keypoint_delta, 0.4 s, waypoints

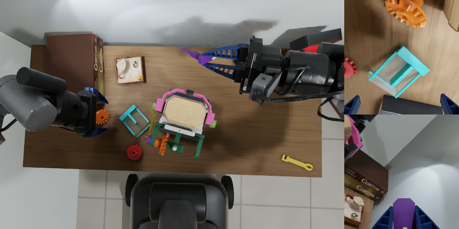R 63 522 156, -96 18 20, 1 -71 71, 21. L -233 728 44, 26 96 -6, -2 6 100, 77. Camera 858, -4 100 6, 100 4 0

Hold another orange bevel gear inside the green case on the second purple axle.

R500500500500490510500510490 L496543476482490539409527544
